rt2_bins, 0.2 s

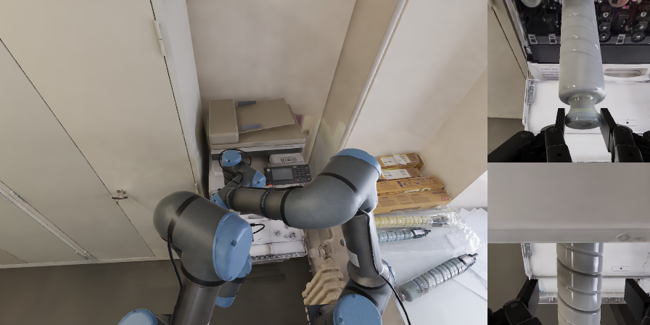R 528 32 46, 0 0 -100, 5 -100 0, 80. L 376 25 20, 71 4 -71, 5 -100 0, 35. Camera -106 16 983, 69 -3 -72, -5 -100 0

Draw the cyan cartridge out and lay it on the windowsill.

0 128 128 123 128 128 128 22 128 128 128 128 128 128 255
